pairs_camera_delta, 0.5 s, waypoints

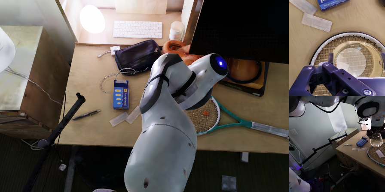R 85 -13 889, -36 22 90, 35 -87 35, 77. Camera 967, 0 -40 -92

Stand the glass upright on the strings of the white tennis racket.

position x=+52 y=-35 z=+61 rotation rx=-0.5 ry=+1.7 rz=+8.9 grip=-41
